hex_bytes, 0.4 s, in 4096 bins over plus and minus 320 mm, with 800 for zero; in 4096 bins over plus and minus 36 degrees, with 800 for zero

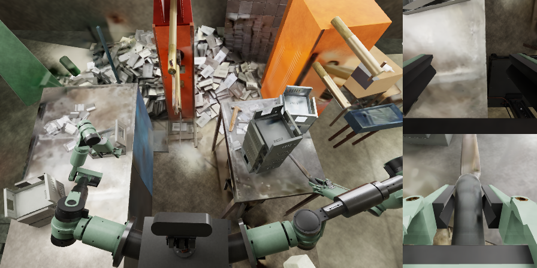R 648 1305 419, -35 71 61, 89 4 46, 31. L -488 1201 528, 0 100 1, 100 0 -3, 75. Camera 1385, 1 87 49, 100 -1 0

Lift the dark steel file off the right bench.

54E60D3DF7926FF818FFF800800800800800800000
